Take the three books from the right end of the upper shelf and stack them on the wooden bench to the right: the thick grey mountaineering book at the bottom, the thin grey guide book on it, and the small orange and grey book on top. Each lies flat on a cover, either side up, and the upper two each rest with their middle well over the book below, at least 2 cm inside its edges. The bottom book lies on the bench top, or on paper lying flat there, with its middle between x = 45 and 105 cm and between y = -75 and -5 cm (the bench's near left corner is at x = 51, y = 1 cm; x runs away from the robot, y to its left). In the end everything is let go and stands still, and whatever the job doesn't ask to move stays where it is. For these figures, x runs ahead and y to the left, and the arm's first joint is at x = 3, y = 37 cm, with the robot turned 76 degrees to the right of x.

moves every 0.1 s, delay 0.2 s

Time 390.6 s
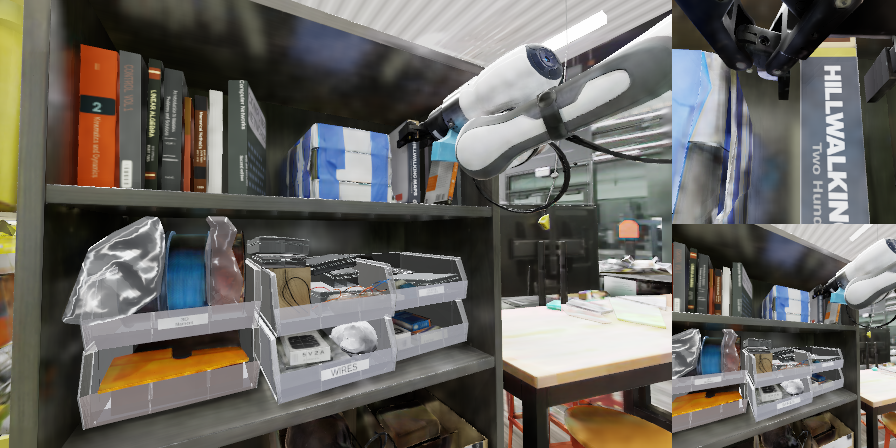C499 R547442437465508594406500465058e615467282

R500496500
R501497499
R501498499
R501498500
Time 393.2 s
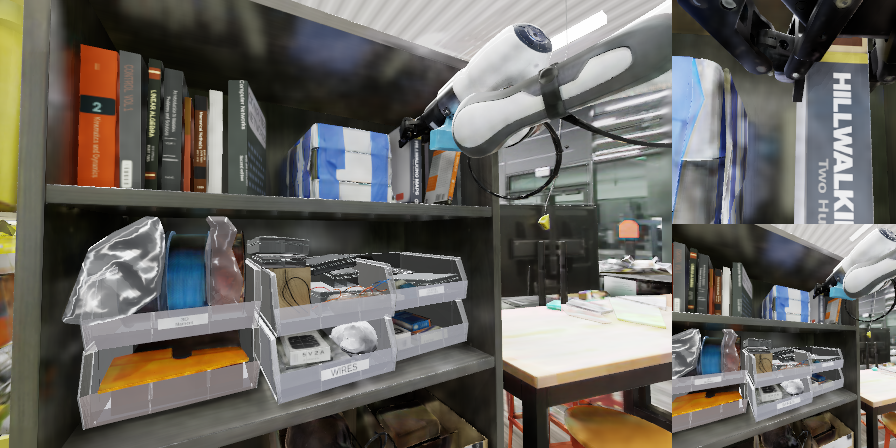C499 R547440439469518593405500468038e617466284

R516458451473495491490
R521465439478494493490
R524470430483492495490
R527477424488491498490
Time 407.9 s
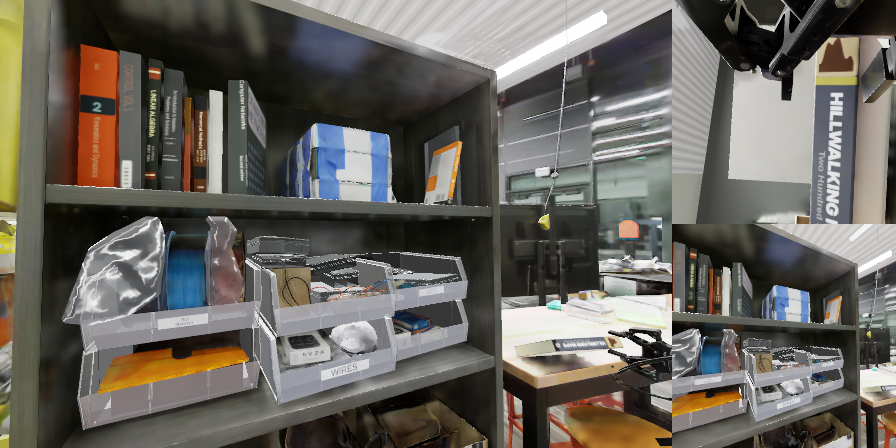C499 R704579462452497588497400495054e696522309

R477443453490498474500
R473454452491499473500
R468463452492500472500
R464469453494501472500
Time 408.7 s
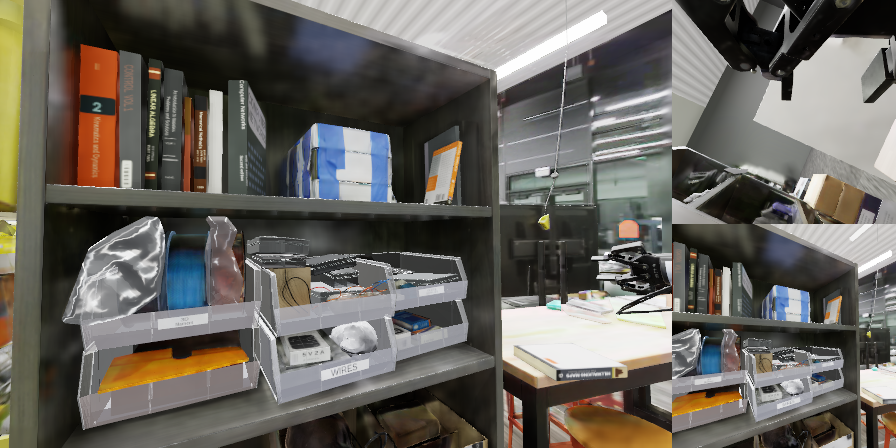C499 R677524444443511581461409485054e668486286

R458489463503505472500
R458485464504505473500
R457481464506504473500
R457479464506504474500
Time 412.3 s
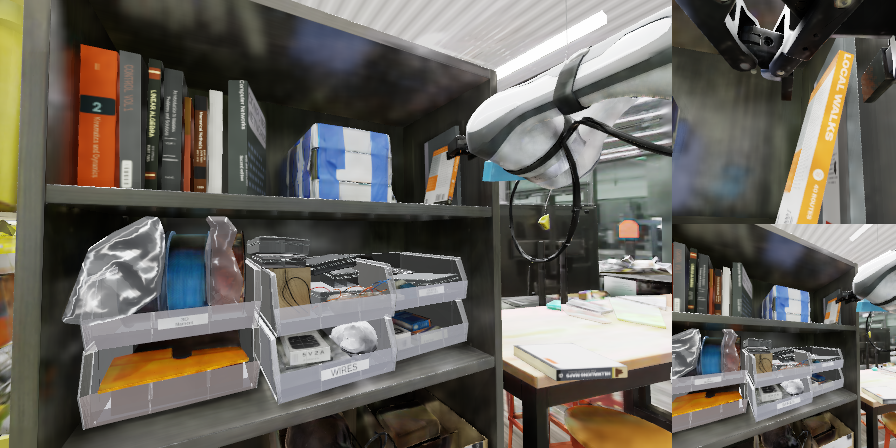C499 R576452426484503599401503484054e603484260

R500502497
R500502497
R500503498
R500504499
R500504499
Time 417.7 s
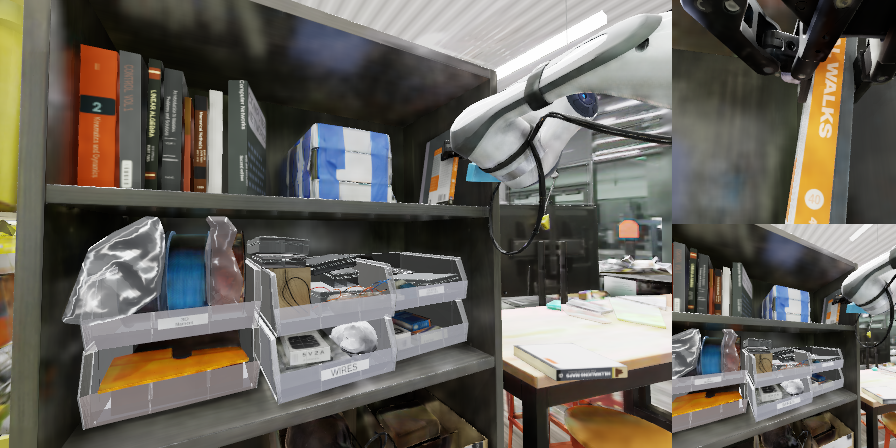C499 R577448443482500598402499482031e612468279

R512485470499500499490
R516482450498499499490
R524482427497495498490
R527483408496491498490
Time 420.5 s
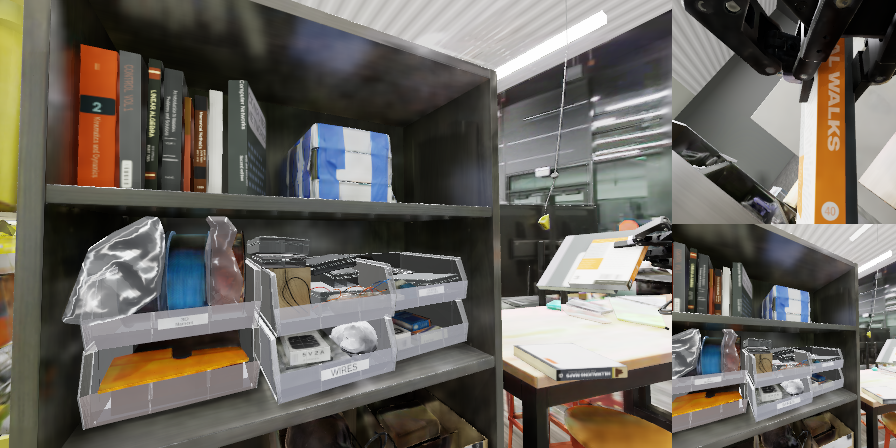C499 R671515420455520587443419489029e648495257

R538539542502518527490
R538538542503517527490
R538537543507516525490
R540536544509515524490
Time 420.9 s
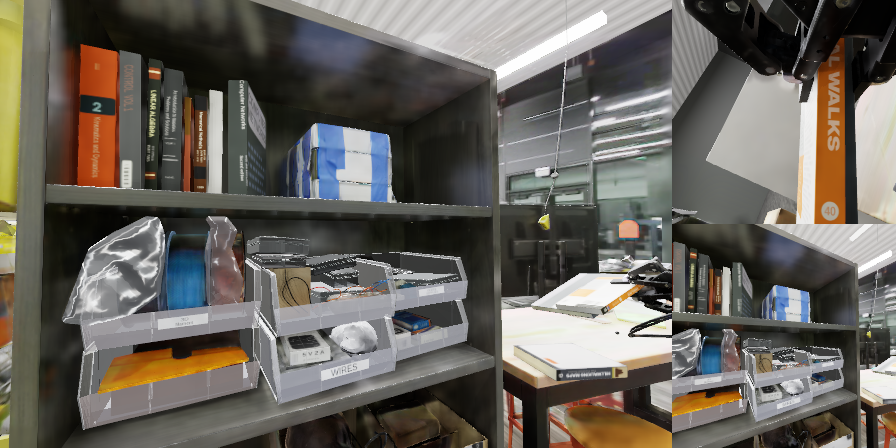C499 R679540431469520593462408507029e664499265

R542537544513514522490
R543539545515513521490
R544542545517512519490
R545544544519511516490
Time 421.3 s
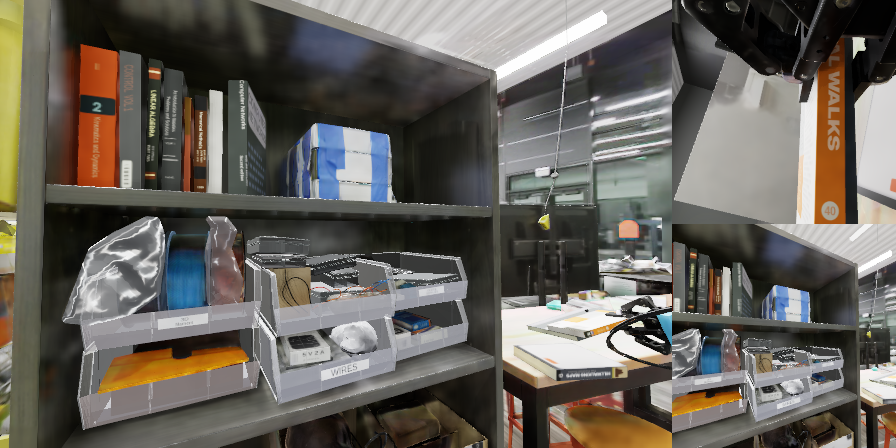C499 R684563440478520596477404515029e683519275

R546539541519511513490
R547534538517511511490
R545517532516510509490
R545503527514509507490
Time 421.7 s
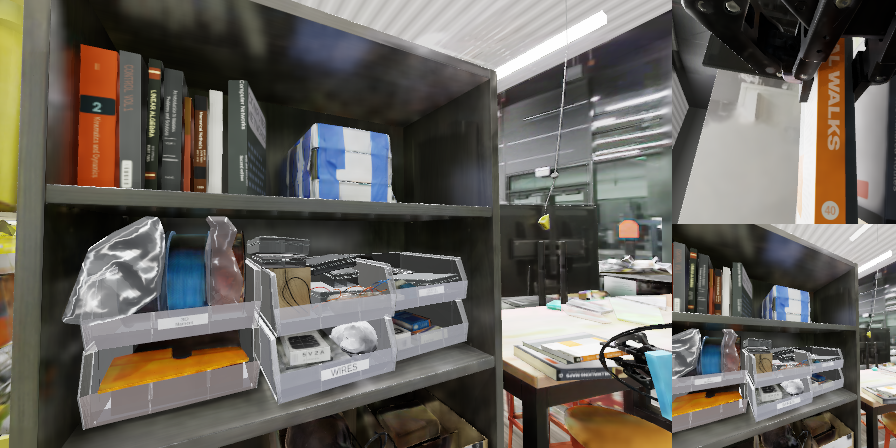C499 R688586449481511598489401509029e691547283

R541486520512508505490
R537475514511507504490e502502507
R534472510509506504490e502498504
R533471508509505504490
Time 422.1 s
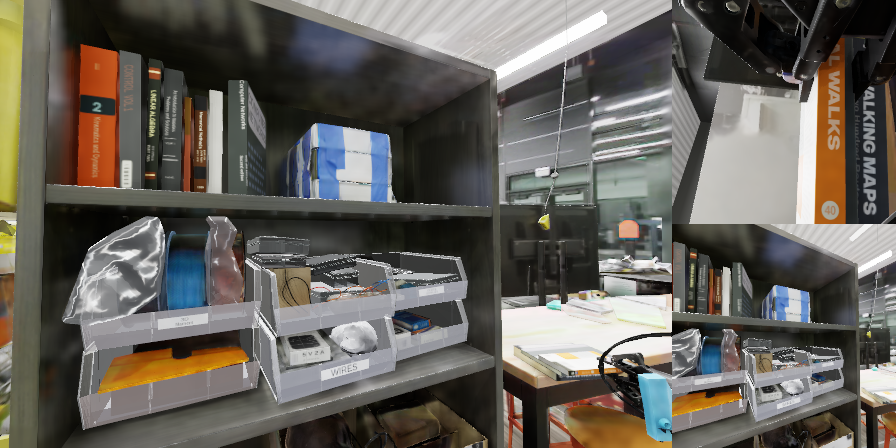C499 R691597455484505599493400503029e692556289

R531471507508505503490
R530471507508505503490
R525474505506504503490
R517480504505503502490
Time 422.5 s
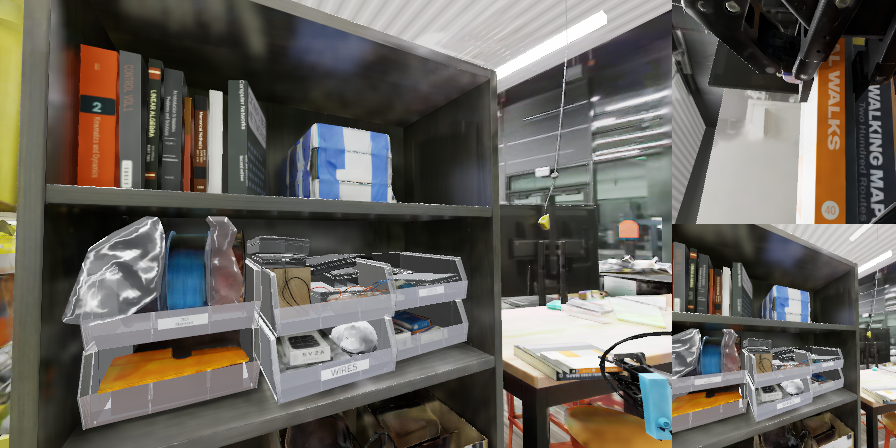C499 R694596456486501599494400501029e692556289

R508489502
R501496501
R497501500
R497502500
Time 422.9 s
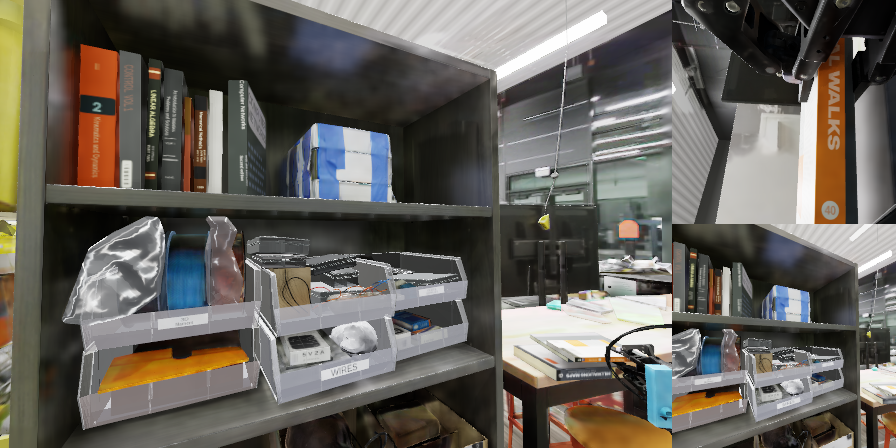C499 R700590457489496599496400496029e692556289

R497502500
R497501500
R498501499
R498501499
R499501499
R499501499
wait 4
R495505500498498500490
R492510502497497500490
R491511502496497500490
R491512503496496500490e509468513
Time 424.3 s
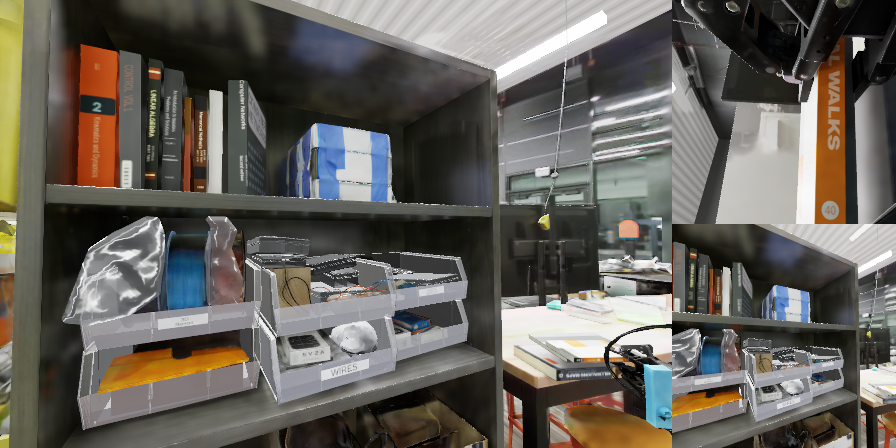C499 R699590457489496599496400496029e692556290

R493511503496496500490e510461515
R495511502496497500490
R499510502496497499490
R502509502497498498490e509458517
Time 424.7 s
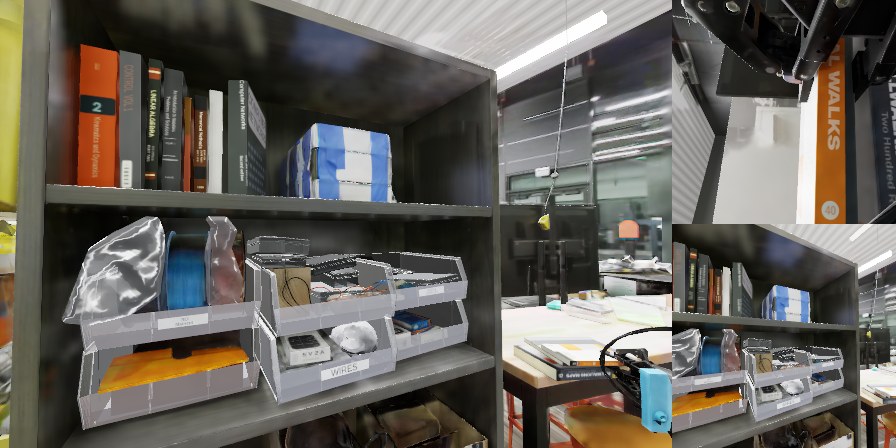C499 R695594457487498599498400497029e693553291

R504509502e508458518
R505510502498499498490
R506507502497499498490
R506503502498499498490e504473513
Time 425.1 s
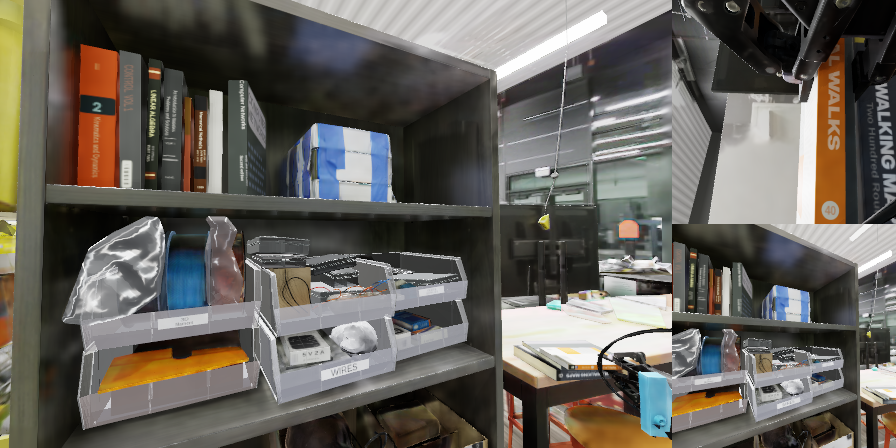C499 R694596457486499599499400498029e695547293

R506500502e503478510
R505500502
R505500502
R505500502
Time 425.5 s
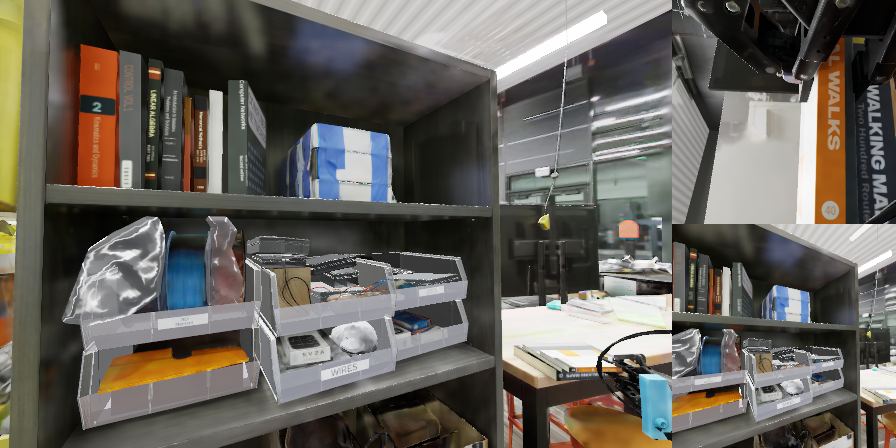C499 R694597457485500599498400499029e696543295

R505500502
R503500502
hold
hold
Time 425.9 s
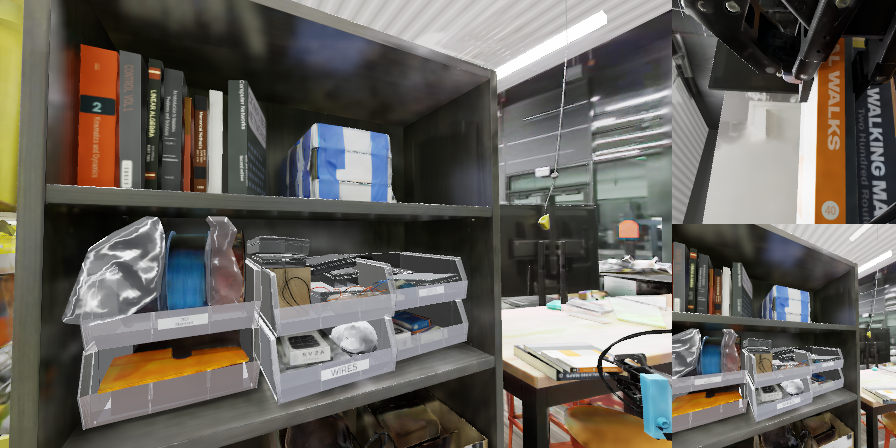C499 R695597458485500599497400500029e696541296

hold
hold
hold
hold
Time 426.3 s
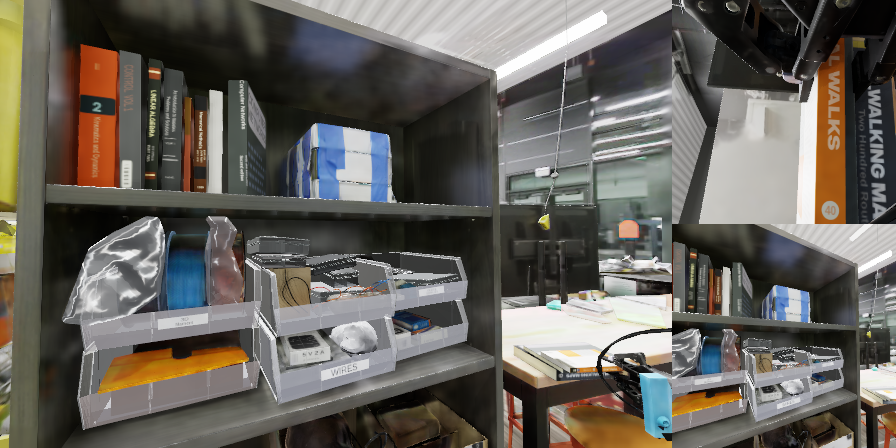C499 R695597458484501599496400501029e696539297

hold
hold
R501499499500500501520
R501499499500500501520
R501499499500500501520
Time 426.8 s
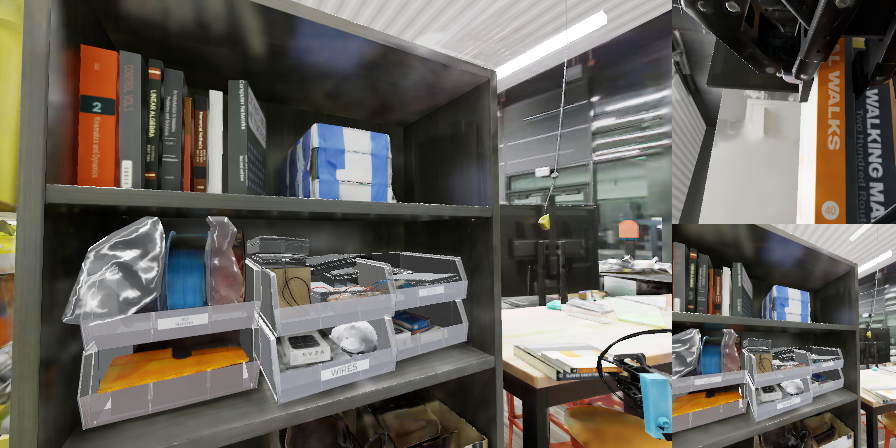C499 R695598458484501599496400501029e696539297

R501501499499500500512
R501503498
R501505498
R501505498
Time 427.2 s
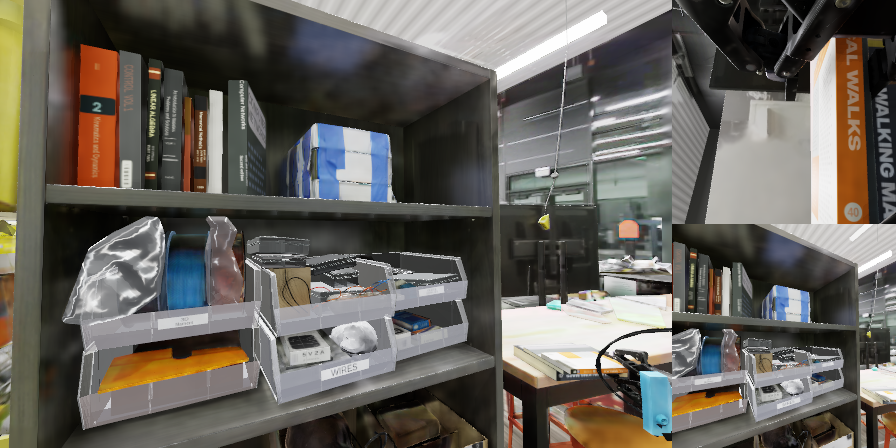C499 R695596458484499599498400499049e696539297

R501505498
R500504498
R500504498
R499504499
R497504500
R497504500
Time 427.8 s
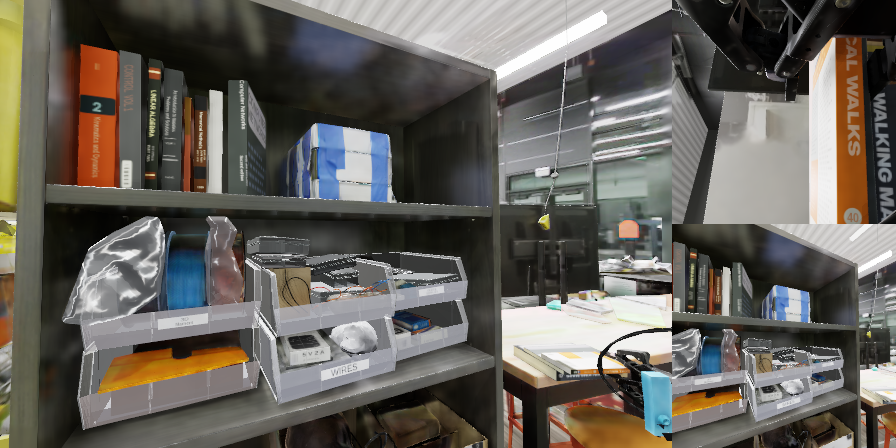C499 R696596458485500599498400500049e696539297

R496503500
R497502501
R497502501
R498501501
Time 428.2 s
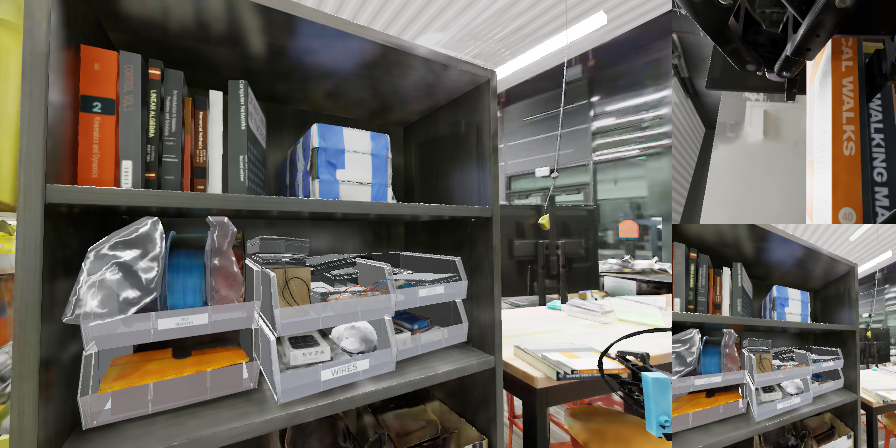C499 R696597458485501599498400501049e696539297

hold
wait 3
R502502492
R503504483
R506504469
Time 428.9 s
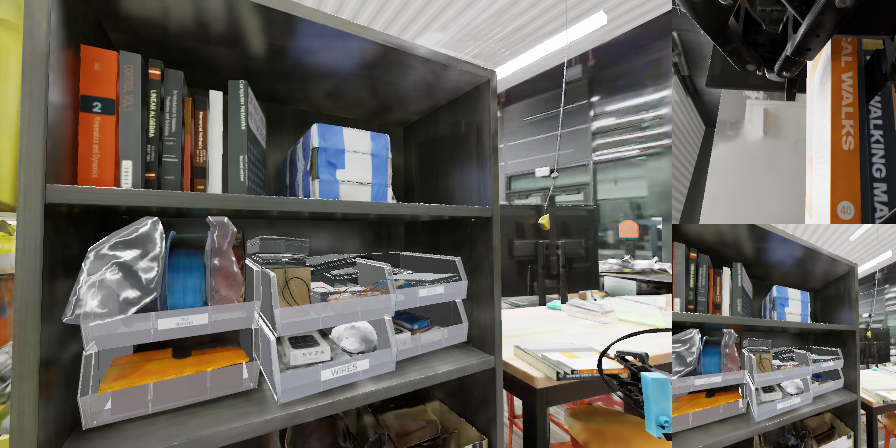C499 R695597458484501599497400501049e696539297

R508502456e489472470
R507498458e489469472
R501499459502500496500
R493501463502499492500
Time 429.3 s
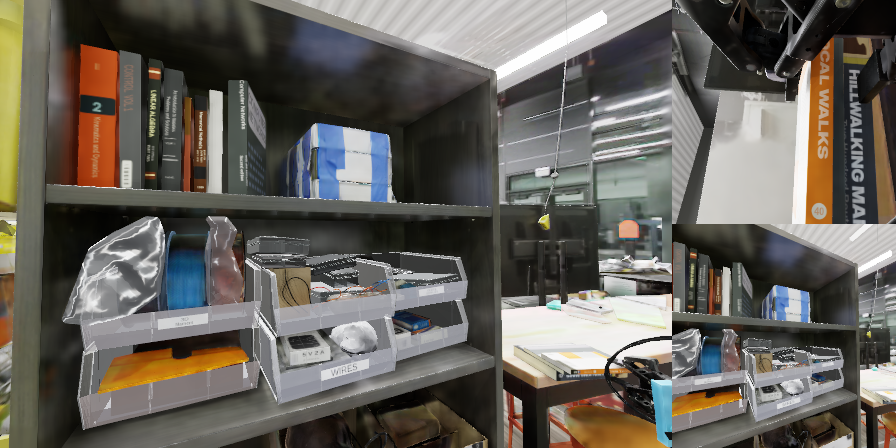C499 R697599453485502599496400502049e695539294

R485506472503498486500
R480509478505499481500
R479511484506499479500
R480510487507500479500e497503492
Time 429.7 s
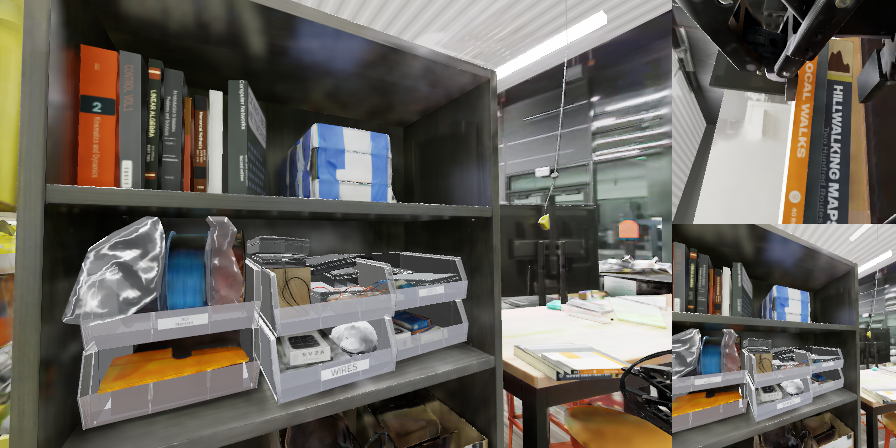C499 R696601443485503599488401501049e692535286

R486506499506500484500e501505501
R491502509506501489500
R495499519505502494500
R497498525504502497500
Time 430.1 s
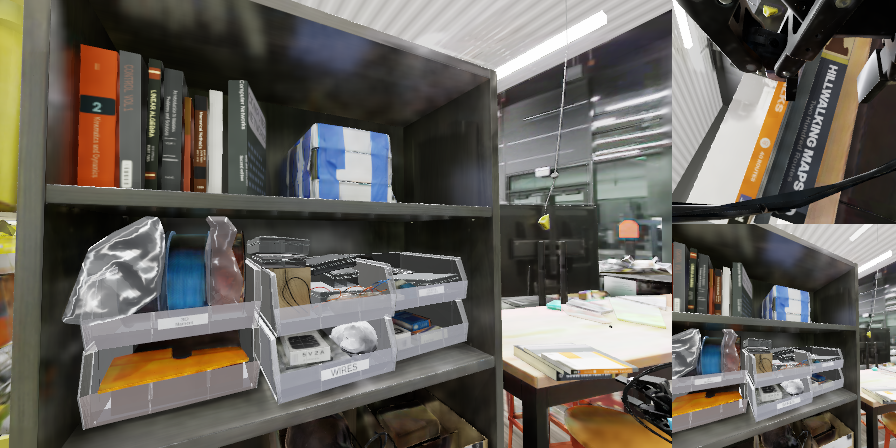C499 R690605440483503598470405498049e692536285

R500499529503503499500e510502529
R503499531502503500500e511499532
R504499532501503500500
R505498531501503499500
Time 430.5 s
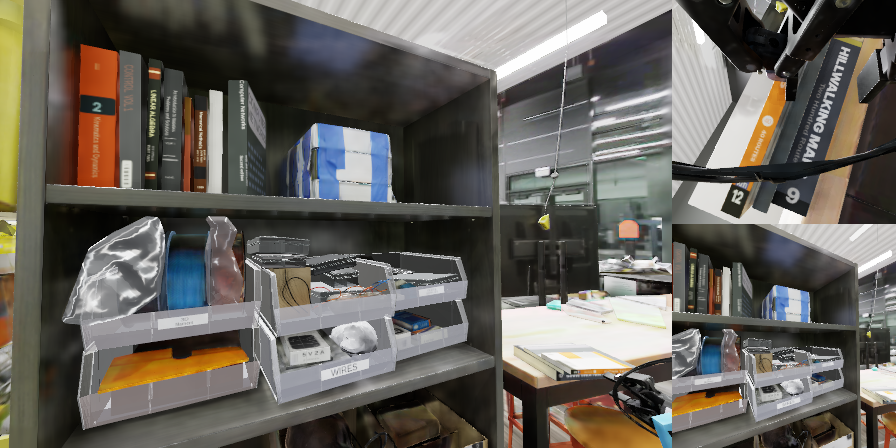C499 R687605445482502598467406495049e693538288

R505498529502503499500
R505498526502503499500e507494529
R508499511502504500500e503489517
R510499497501504500500
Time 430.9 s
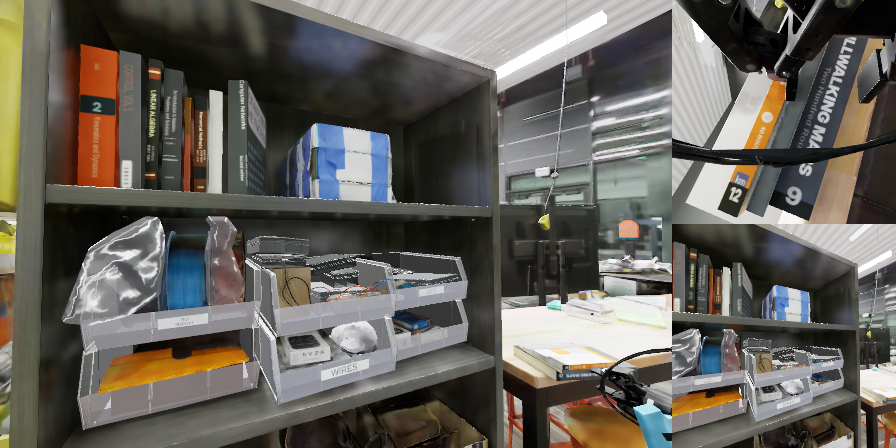C499 R685605453481502598467406495049e696538297

R514497477501503499500
R516494464501503499500
R514490461501503499500
R511478457
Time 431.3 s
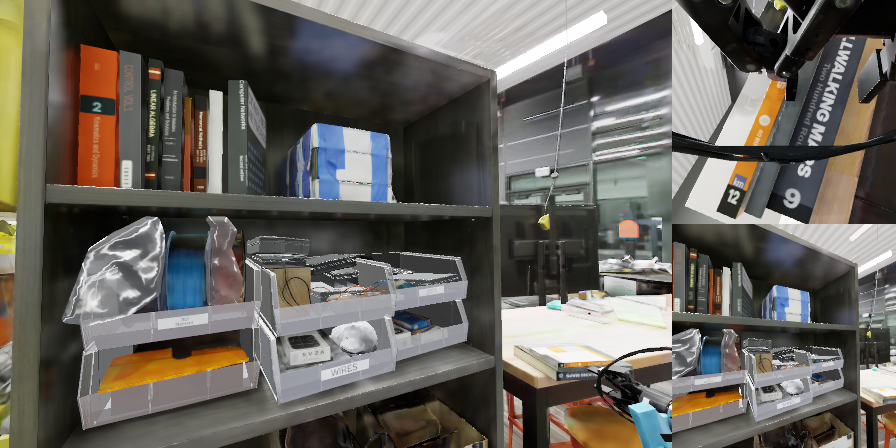C499 R685606455482501598467406495049e697537299

R508468456
R505466461
R503468467
R500478478
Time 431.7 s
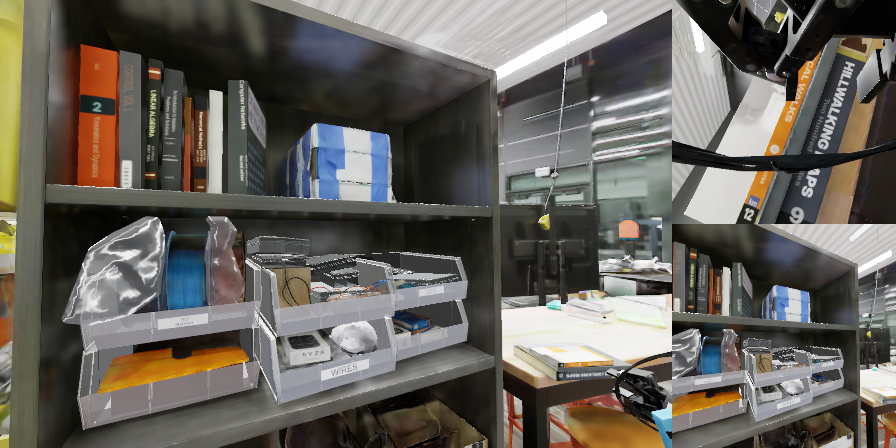C499 R690602444486501599466406496049e693531290

R498486486
R497491492
R498493495
R500494496
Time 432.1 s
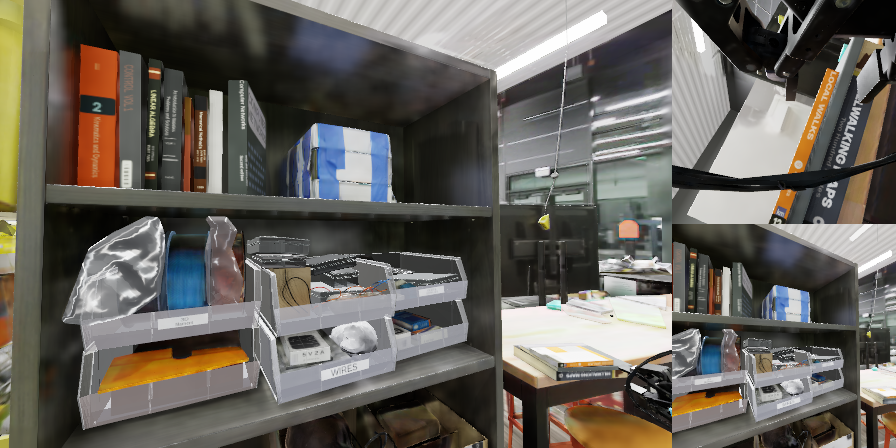C499 R691597438485502599466406497049e690523285

R501494496
R501495496
R501498496
R501499496
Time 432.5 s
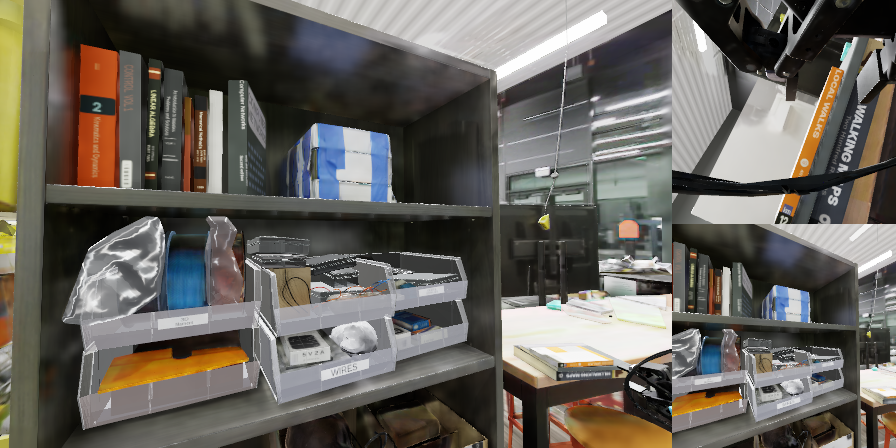C499 R690595438485501599466406496049e690522285

R501501497
hold
hold
hold
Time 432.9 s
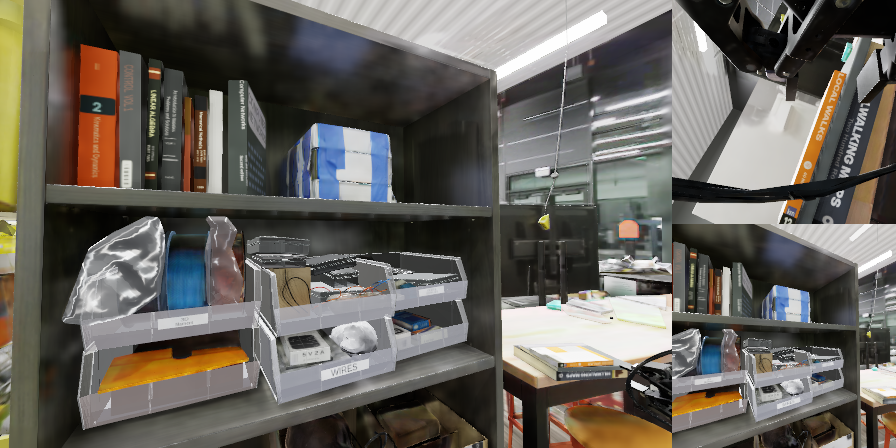C499 R690595437485501599466406496049e689520285

hold
hold
hold
hold
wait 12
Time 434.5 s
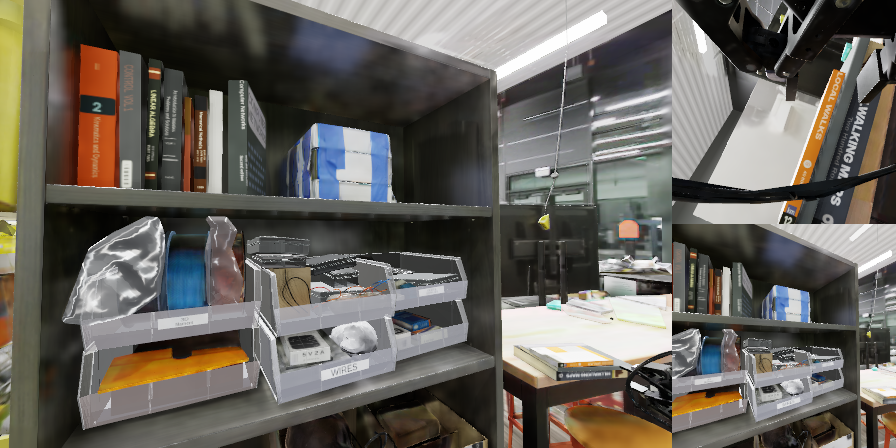C499 R690595437485501599467406495049e689520284

done
